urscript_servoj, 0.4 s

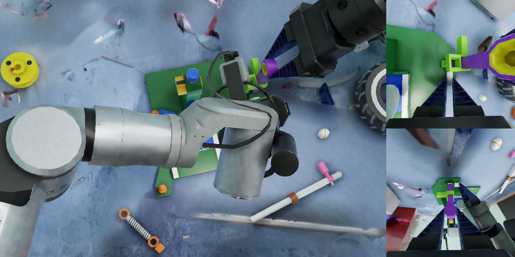R joints 90 -166 -96 -48 -136 79 -4, 466 -161 128, -10 48 -87, -98 -20 0, 30. L joints -93 13 -88 -80 50 63 -30, 425 -149 26, 52 -20 -83, 19 -92 34, 14. Camera 155 -2 858, 27 -3 -96, -1 -100 3
servoj([1.5734, -2.9025, -1.6710, -0.8453, -2.3739, 1.3791, -0.0671]) # right
rq_move(181) # right
servoj([-1.6148, 0.2258, -1.5378, -1.3879, 0.8750, 1.0913, -0.5205]) # left
rq_move(221) # left

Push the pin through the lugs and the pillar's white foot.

servoj([1.5650, -2.9075, -1.6533, -0.8088, -2.3464, 1.3946, -0.0853]) # right
rq_move(207) # right
servoj([-1.6175, 0.2319, -1.5357, -1.3892, 0.8671, 1.0973, -0.5197]) # left
rq_move(184) # left
